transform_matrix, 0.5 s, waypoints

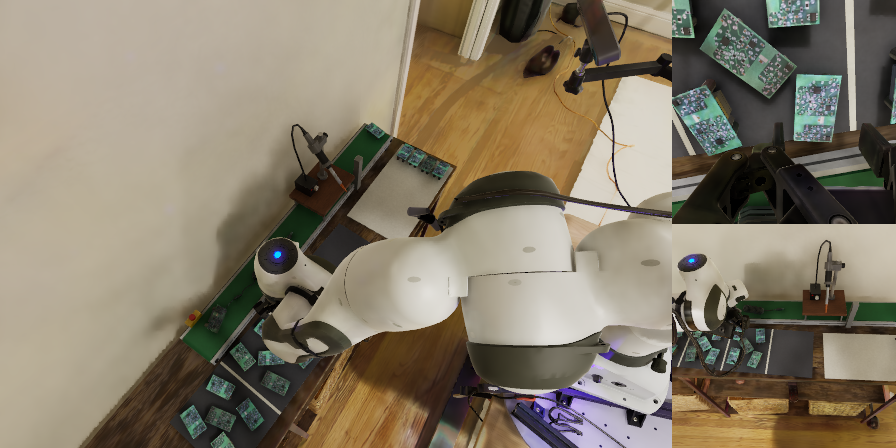R 603 216 56, 16 -5 -99, 27 96 0, 59. Camera 311 430 993, 27 -43 -86, -85 -53 0
matrix: -0.950 0.269 0.156 0.603 0.265 0.963 -0.046 0.216 -0.162 -0.002 -0.987 0.056; gripper: 0.059

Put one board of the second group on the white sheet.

matrix: -0.950 0.270 0.157 0.607 0.267 0.963 -0.046 0.215 -0.164 -0.001 -0.987 0.030
